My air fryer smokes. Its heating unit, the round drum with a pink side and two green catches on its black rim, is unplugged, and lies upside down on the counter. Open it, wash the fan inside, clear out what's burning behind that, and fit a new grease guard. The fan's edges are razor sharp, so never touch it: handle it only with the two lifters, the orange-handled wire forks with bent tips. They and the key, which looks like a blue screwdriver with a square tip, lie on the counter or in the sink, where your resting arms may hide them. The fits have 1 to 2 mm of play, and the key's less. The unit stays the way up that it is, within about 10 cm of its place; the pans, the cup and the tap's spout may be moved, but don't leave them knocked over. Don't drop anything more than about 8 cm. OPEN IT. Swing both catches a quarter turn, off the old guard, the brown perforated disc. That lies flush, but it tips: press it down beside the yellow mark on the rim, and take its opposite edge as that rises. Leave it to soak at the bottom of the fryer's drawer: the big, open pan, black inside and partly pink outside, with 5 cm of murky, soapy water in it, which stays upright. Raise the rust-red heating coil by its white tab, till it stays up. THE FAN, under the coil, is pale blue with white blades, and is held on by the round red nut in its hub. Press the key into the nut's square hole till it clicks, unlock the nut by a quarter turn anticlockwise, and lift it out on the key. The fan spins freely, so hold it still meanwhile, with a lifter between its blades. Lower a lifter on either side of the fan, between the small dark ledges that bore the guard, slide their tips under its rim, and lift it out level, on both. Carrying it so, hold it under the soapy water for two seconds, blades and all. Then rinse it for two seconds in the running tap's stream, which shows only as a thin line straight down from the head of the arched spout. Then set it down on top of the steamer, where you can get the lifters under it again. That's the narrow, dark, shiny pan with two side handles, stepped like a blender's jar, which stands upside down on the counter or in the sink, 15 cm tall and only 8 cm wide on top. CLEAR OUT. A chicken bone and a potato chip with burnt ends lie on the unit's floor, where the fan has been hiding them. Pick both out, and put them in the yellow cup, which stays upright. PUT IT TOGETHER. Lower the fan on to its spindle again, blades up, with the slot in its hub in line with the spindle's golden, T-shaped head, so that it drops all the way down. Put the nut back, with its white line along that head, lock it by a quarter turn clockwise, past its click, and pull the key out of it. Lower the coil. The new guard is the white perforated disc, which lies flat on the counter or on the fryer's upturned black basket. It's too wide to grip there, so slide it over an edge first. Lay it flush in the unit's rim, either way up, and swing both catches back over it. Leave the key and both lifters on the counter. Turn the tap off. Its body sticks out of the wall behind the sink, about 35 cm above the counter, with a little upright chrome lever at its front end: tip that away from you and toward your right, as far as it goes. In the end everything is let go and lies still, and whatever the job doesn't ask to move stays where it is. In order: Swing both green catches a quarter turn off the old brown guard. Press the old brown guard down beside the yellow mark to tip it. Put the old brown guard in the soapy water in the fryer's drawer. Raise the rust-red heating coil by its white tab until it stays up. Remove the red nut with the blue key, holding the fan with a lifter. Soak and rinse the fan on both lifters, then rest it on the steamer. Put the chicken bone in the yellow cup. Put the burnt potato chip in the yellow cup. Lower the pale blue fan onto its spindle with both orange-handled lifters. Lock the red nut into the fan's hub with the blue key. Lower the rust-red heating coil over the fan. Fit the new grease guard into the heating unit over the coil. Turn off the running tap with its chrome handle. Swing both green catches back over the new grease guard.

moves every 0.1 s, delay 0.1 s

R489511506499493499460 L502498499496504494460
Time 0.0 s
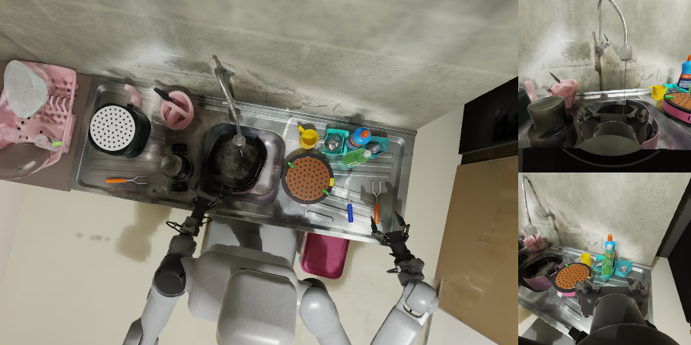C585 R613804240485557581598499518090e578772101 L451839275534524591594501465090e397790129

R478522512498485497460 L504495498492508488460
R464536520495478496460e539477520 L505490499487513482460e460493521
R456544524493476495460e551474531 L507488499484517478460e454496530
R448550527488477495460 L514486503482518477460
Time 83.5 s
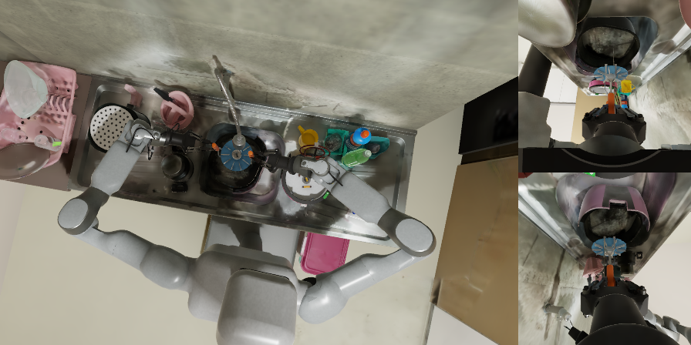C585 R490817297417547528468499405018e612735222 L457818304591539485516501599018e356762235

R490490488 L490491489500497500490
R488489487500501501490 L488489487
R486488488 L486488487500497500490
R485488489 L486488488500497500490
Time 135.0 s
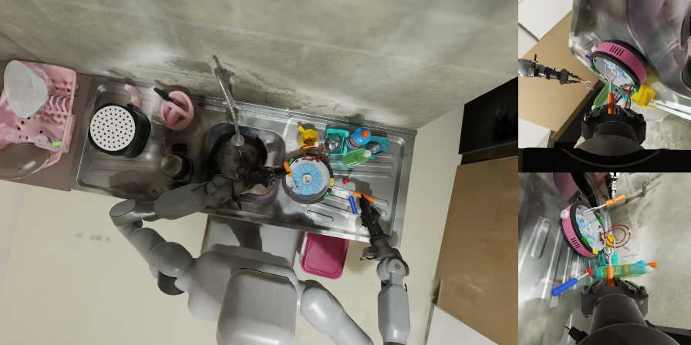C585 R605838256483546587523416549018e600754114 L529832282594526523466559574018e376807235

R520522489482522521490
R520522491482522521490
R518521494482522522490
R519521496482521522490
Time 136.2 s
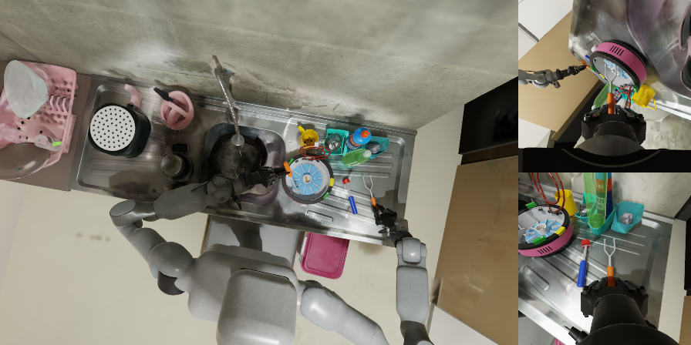C585 R626865247487585551597500525018e613755130 L529832282594525523466559574018e376807235

R499518502
R498510502
R498503502
hold
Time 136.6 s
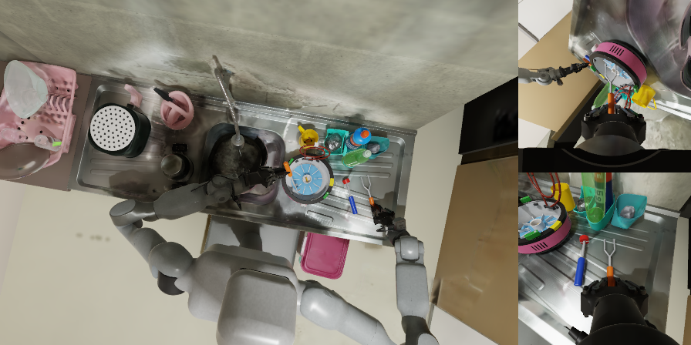C585 R626870247487585551597500525018e615755134 L529832282594525523466559574018e376807235

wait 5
R499501500500500500519
R499501500500500500519
R499501499500500500517
R500499501500500500505
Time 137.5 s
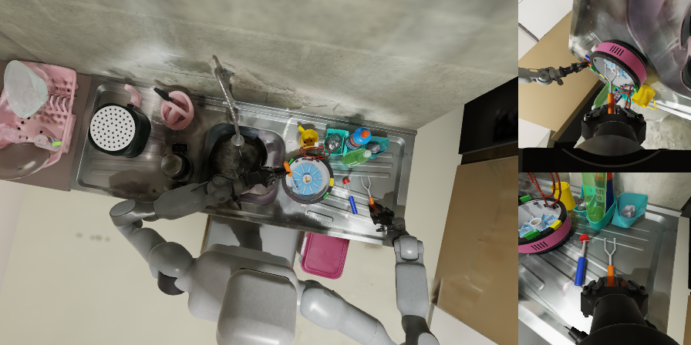C585 R626871247486585551597500525033e615755134 L529832282594525523466559574018e376807235

hold
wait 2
R500488498
R501476497
R498469491507501502500
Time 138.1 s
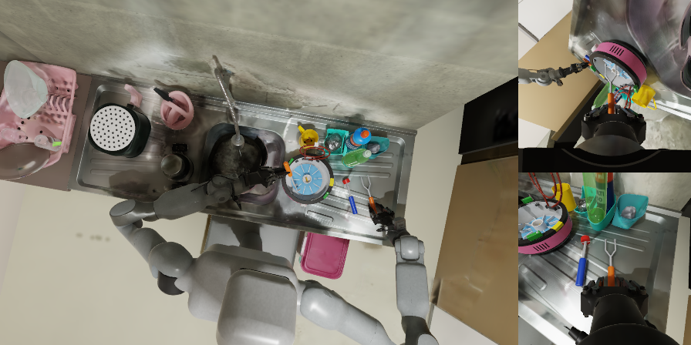C585 R626868247486585550597501526036e614755132 L529832282594525523466559574018e376807235

R493469484512502505500
R482481470519505509500
R473488466525507512500
R468509464525505511500
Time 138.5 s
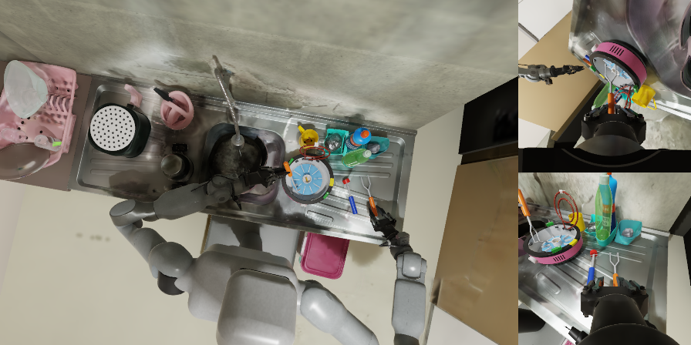C585 R620856243480570569597503525036e604756119 L529832282594525523466559574018e376807235

R470520473526503506500
R477525482520500503500
R485523488514499502500
R495511497508499500500
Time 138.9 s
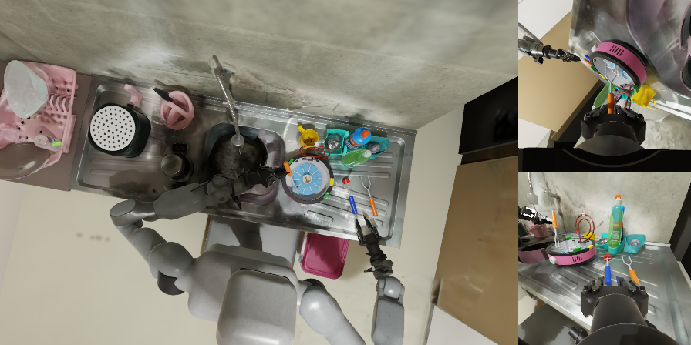C585 R608861234477542588597502525036e593765109 L529832282594525523466559574018e376807235

R499506499
hold
hold
hold
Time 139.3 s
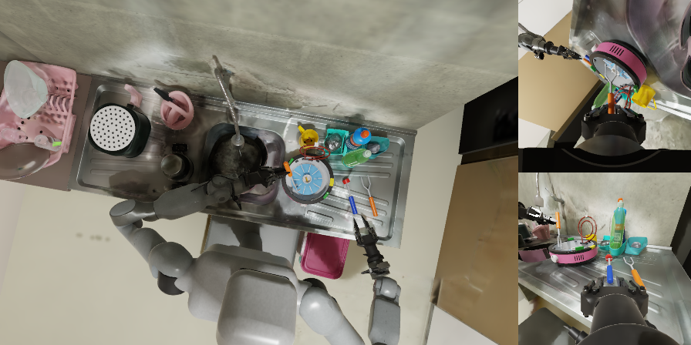C585 R608863234476538589597500525036e593770109 L529832282594525523466559574018e376807235

hold
R498505510
R495509521
R491510527
R491509527
R493508523e505517509
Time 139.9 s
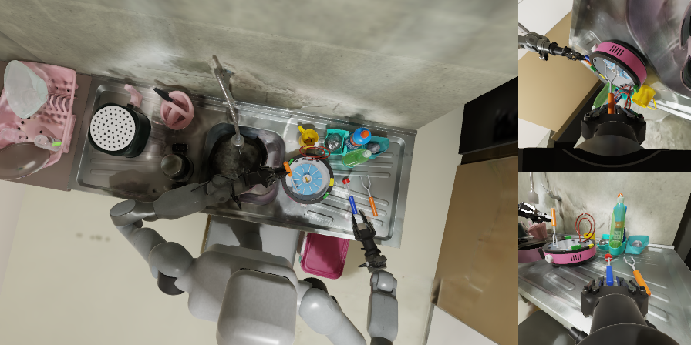C585 R606867241477538590597500525036e595774112 L529832282594525523466559574018e376807235

R495506520e503515508
R496505518
R496506515
R497503510
